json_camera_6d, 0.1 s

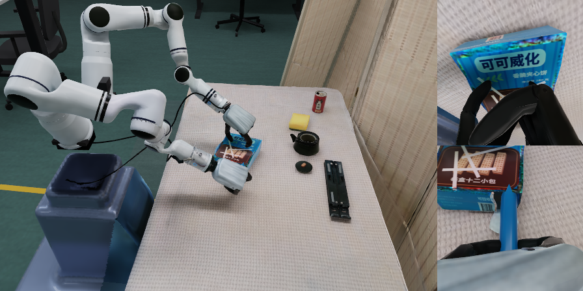R 62 118 1179, 22 19 96, 94 21 -26, 8, tips -7 101 112, -23 113 144, -28 76 93, -40 83 74, -56 82 64. L 76 -12 1301, -12 89 45, 85 33 -41, 54, tips 25 86 129, 39 129 146, 35 79 83, 45 82 66, 66 81 64. Camera 854, 0 -79 -62
{"right": {"position": [0.062, 0.118, 1.179], "rotation": [0.251, -0.959, 0.132, 0.942, 0.211, -0.260], "gripper": 0.008, "thumb": [-0.007, 0.101, 0.112], "index": [-0.023, 0.113, 0.144], "middle": [-0.028, 0.076, 0.093], "ring": [-0.040, 0.083, 0.074], "little": [-0.056, 0.082, 0.064]}, "left": {"position": [0.076, -0.012, 1.301], "rotation": [0.513, -0.329, 0.793, 0.849, 0.327, -0.414], "gripper": 0.054, "thumb": [0.025, 0.086, 0.129], "index": [0.039, 0.129, 0.146], "middle": [0.035, 0.079, 0.083], "ring": [0.045, 0.082, 0.066], "little": [0.066, 0.081, 0.064]}}

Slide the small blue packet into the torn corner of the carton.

{"right": {"position": [0.063, 0.114, 1.185], "rotation": [0.252, -0.958, 0.134, 0.943, 0.212, -0.255], "gripper": 0.000, "thumb": [-0.007, 0.101, 0.112], "index": [-0.023, 0.112, 0.144], "middle": [-0.028, 0.076, 0.093], "ring": [-0.040, 0.083, 0.074], "little": [-0.056, 0.082, 0.064]}, "left": {"position": [0.075, -0.010, 1.302], "rotation": [0.511, -0.326, 0.795, 0.850, 0.329, -0.411], "gripper": 0.060, "thumb": [0.024, 0.086, 0.129], "index": [0.039, 0.129, 0.146], "middle": [0.035, 0.079, 0.083], "ring": [0.045, 0.082, 0.066], "little": [0.066, 0.081, 0.064]}}
